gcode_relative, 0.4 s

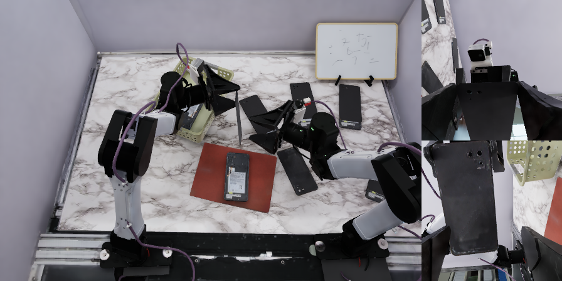R 307 -47 178, 58 81 -10, -6 -7 -100, 92. L 409 9 200, 27 -96 1, -1 1 100, 75. Camera -155 76 940, 49 0 -87, -3 -100 -2

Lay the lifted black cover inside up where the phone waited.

T1 G91 G1 X1.0 Y0.6 Z1.2 A0.3 B0.0 C-0.1 S91.9
T2 G91 G1 X-0.8 Y0.4 Z1.6 A-0.3 B-0.2 C-0.3 S61.9
